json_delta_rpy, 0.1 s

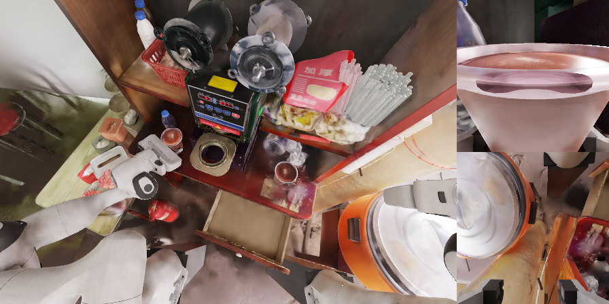R 277 -391 511, 17 -14 -98, 1 99 -14, 45. L 502 375 224, 77 -55 -33, -58 -81 -1, 65. Camera 138 82 991, 42 4 -91, 11 -99 0

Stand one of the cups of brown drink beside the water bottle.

{"right": {"grip": 0.59}, "left": {"grip": 0.81}}
